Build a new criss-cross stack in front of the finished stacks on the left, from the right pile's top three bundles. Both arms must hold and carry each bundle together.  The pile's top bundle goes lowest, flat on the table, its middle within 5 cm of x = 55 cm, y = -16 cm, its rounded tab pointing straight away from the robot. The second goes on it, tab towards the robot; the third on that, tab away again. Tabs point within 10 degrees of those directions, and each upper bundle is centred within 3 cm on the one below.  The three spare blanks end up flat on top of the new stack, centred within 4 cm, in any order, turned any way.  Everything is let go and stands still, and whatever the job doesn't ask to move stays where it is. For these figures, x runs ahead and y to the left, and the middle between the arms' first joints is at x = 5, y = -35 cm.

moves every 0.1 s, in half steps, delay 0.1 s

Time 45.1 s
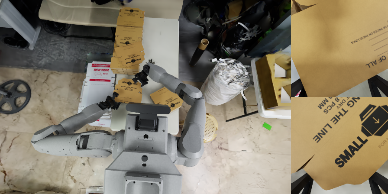C572 R489851394463589474439498579079e582770334 L441854353529584547584501447080e355760261

R400516452489484517500 L547476538519496481500
R402512453491486517500 L548472544519496481500
R404506451491488517500 L547468542519498481500
R406502449491488519500 L548464544519500482500
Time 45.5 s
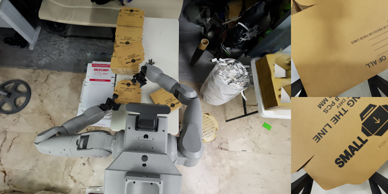C572 R486858395465590472436499577079e575771335 L441860352527584547586500450080e357764259

R408496451491490519500 L550458548521500482500e518528495
R412492451491490517500 L550454548521500480500e516526497
R414488449491490517500 L552452546519502481500
R414488447491492517500 L550450544519502482500
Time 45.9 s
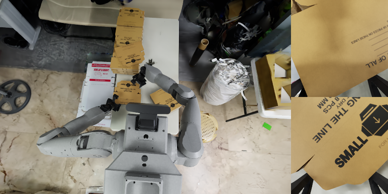C572 R486861395466590472435499576079e572773334 L441863352527584548587500451080e358767257

R415490444491492519500 L550452544519504482500
R415490444489492519500 L550450544519504482500
R417490442489492517500 L550450544517502483500
R417490442491492517500 L547450542517502483500
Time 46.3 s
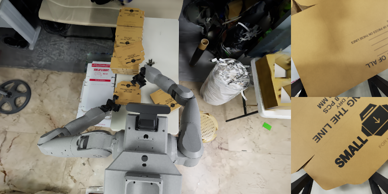C572 R486863395465590472435499576079e571773334 L441865352527584548587500451080e359768257

R417488444491492517500 L547450542517502483500
R418484446491492517500 L550448544517502483500
R418484446491492517500 L550448544517502485500
R417484444491492517500 L548448544517502485500
R418484446491492517500 L548446544517502483500
R418484446491492517500 L548446544517504483500
R418484446491492517500 L548446544517504483500
R418484446491492517500 L550446544517502485500
R417484444491492519500 L550446544517502485500
